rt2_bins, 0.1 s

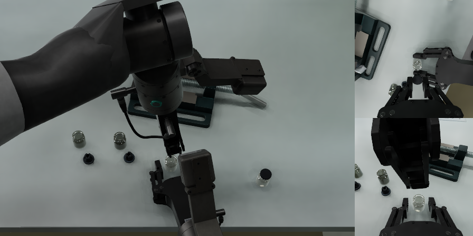R 491 -16 16, 90 24 -37, 25 -97 0, 36. L 495 -14 89, 4 -12 -99, -97 -24 -2, 18. Camera 155 8 735, 51 -4 -86, -1 -100 4

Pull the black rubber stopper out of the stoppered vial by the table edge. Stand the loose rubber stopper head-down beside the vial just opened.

0 125 126 133 133 130 130 124 129 130 131 117 123 125 210
